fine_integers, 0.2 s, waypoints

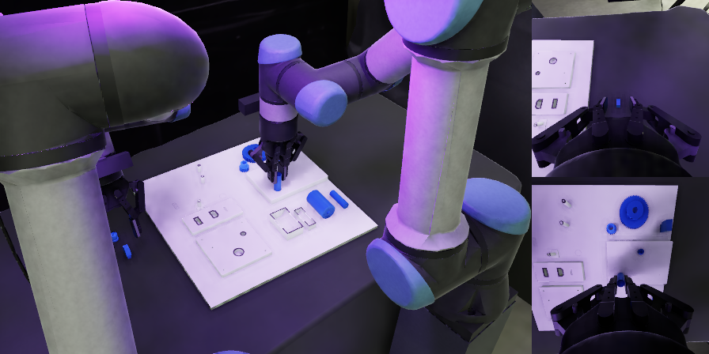R 416 -168 65, 0 0 -100, -13 -99 0, 14. L 474 168 57, -47 6 -88, 12 99 0, 43. Camera -272 427 835, 59 -48 -65, -63 -77 0
41629,-16807,6454,-31325,2025,27,1442,47363,16756,5696,-1634,-26455,-442,4296

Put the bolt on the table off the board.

41725,-16808,7532,-31315,2032,0,0,47361,16744,5710,-1638,-26457,-443,4309
